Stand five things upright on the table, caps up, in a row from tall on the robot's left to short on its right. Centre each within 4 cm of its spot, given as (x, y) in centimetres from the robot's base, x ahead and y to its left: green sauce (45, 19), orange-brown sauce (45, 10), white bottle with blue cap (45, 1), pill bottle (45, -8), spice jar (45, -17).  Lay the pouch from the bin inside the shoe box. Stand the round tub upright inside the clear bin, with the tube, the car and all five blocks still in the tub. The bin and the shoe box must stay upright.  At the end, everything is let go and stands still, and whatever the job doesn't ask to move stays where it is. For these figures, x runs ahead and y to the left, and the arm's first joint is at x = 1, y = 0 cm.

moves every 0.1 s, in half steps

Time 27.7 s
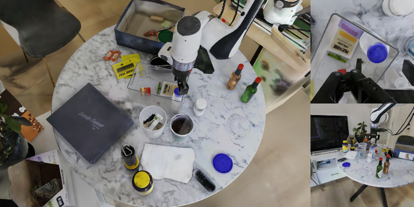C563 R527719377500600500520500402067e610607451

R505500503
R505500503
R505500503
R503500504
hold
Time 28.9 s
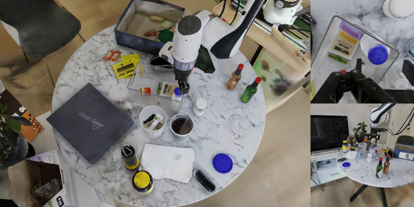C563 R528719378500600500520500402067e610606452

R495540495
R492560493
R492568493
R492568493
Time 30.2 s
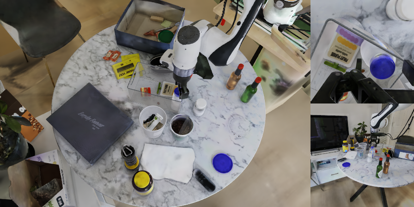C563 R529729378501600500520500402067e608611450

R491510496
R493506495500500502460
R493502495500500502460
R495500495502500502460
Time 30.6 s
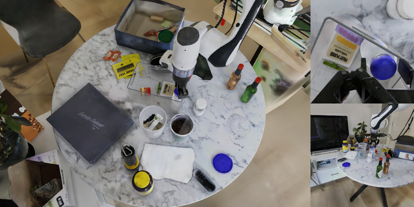C563 R528731378500600500520499402055e608612450

R497498496502500500460
R500498498502500500460
R500500502502500500461
R498486509502500500461
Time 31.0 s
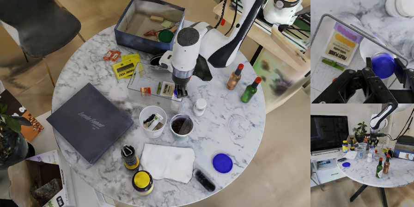C563 R527731377500600499520499402040e608612449

R495472513502500500461
R490434519
R488396523
R494346522
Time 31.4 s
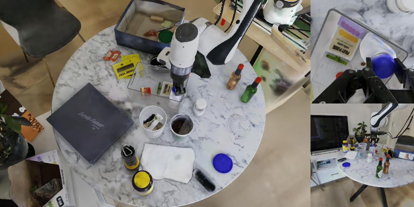C563 R525727378499600500519500402040e608611450

R502310518
R510302516
R515310515
R532348526
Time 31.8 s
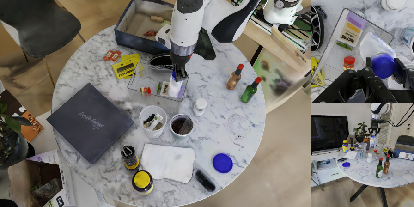C563 R523699379498600501519501402040e613601454

R546382533
R581432557499496494490
R614466578499496494490
R651506605499496494490
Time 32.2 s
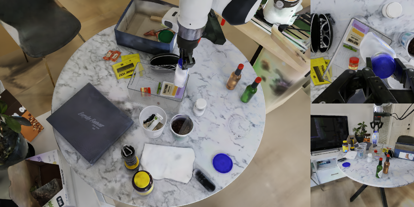C563 R530686384499600502518502402040e620591460

R674528619
R688550628
R695562633
R693576633
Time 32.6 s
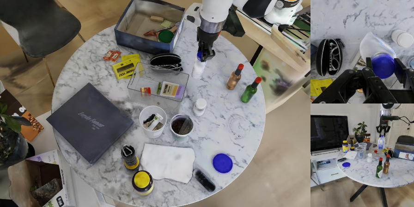C563 R551694399501600502520502402040e633579470

R689582630
R672592619495498503490
R657600608495500503490
R621600581495500503490
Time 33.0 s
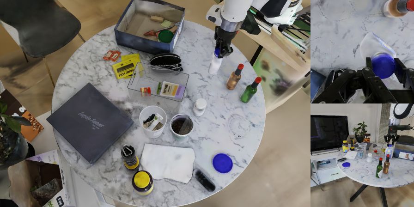C563 R573710415501600502521502402040e642574477

R590598559495502503490
R554584534495502503490
R532572516
R517558505
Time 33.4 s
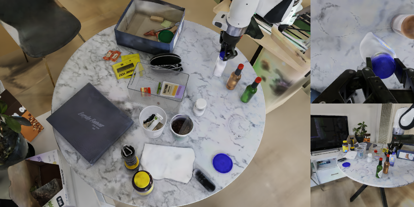C563 R581724420501600501521501402040e640575475

R511548502
R508536500
R508526500
R506516501
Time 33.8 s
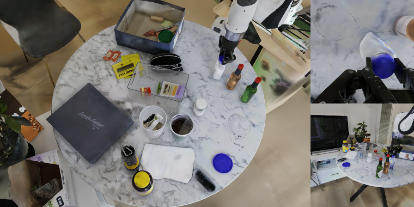C563 R582730421501600501520501402040e636577472

R506510501
R504504499
R504502499
R506502501
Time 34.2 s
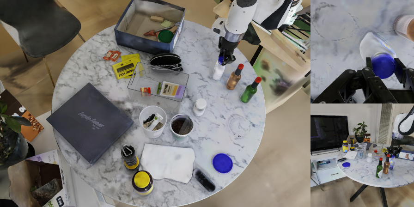C563 R582732420501600501520500402040e635578471

R506502501
R506502501
R506502501
R507502503
R509502504
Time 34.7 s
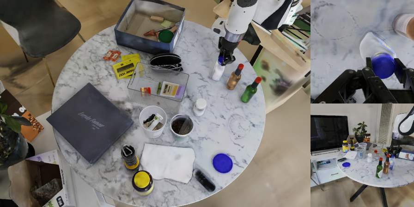C563 R581732420500600500520500402040e635578471

R509502504
R509502504
R509502504
R509502506500500500533
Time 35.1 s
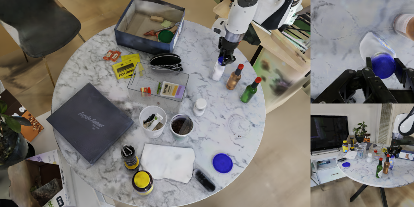C563 R581732420500600500520500402040e635578471

R509502506500500500533
R509502506500500500533
R507500505500500500525
R502484502500500500516
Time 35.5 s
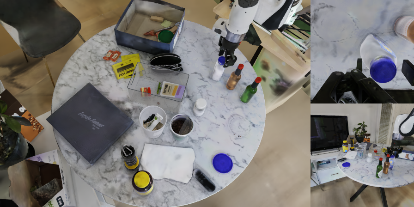C563 R583733420500600500520500402069e635578471

R498470500500500500507
R492438500
R485408499
R451388492498498500500
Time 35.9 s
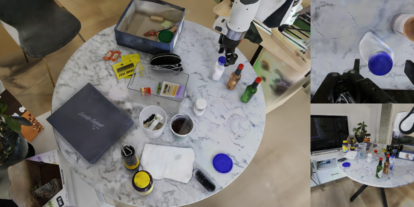C563 R581727420499600499520500402073e637576473

R417380485496496501500
R374396475494494499500
R344418467492492500500
R324448459491490498492
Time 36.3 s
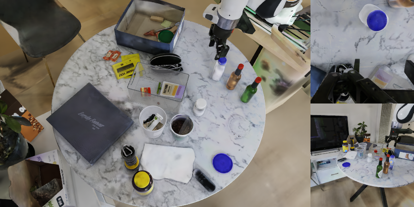C563 R564711416495600496521497402072e639575477

R313474453491488496492
R307498446491488496493
R304510441491488496500
R301522439489486496500
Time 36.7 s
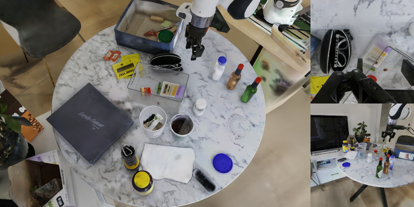C563 R540708411493599491525493403064e629580472

R301526437489486496500
R303540437489486496500
R305550436487486497500
R328570440489488496500
